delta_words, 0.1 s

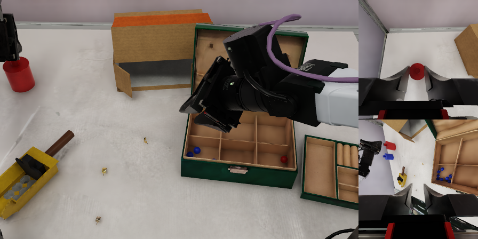R 29 526 502, -50 61 61, 76 65 -4, 33. L -395 578 759, 3 40 92, 100 0 -3, 39. Camera 699, 1 74 67, 100 -1 0

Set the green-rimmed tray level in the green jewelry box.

R right 57 down 11 near 5 tipaway 2 cw 4 tipright 7 close 1 L right 0 open 1
